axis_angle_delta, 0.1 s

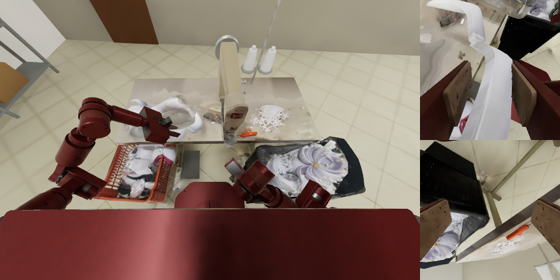R 245 -146 64, 44 -20 -88, 73 65 22, 74. L 384 152 186, 18 -59 -78, -90 -42 11, 31. Base. Head 0 63. Camera 80 0 703, 45 0 -89, 0 -100 0

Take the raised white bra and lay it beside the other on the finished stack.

right position: 0.0 0.0 0.0; rotation: -0.15 -0.58 -0.80 0.2
left position: 3.5 0.3 -0.7; rotation: -0.19 -0.07 0.98 12.5; gripper: 0.0
base: 0.0 0.0 0.0
head: 0.0 -0.1
